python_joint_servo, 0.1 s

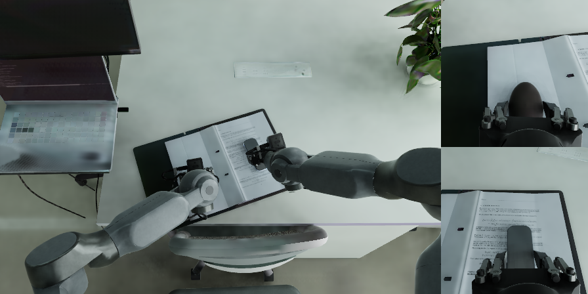R joints 19 66 -100 71 121 -5 21, 651 -87 28, 55 19 -82, 34 -94 0, 48. L joints 13 -63 49 -76 -101 14 -60, 593 116 19, 56 10 -82, 18 -98 0, 62. Camera 114 52 1095, 47 -2 -88, -4 -100 0
right.servo_j([0.327, 1.160, -1.753, 1.236, 2.105, -0.090, 0.373])
right.gripper.move(0.048)
left.servo_j([0.230, -1.100, 0.862, -1.321, -1.765, 0.238, -1.044])
left.gripper.move(0.062)

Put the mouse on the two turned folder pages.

right.servo_j([0.325, 1.165, -1.750, 1.235, 2.111, -0.097, 0.376])
right.gripper.move(0.062)
left.servo_j([0.233, -1.099, 0.866, -1.323, -1.761, 0.237, -1.038])
left.gripper.move(0.078)
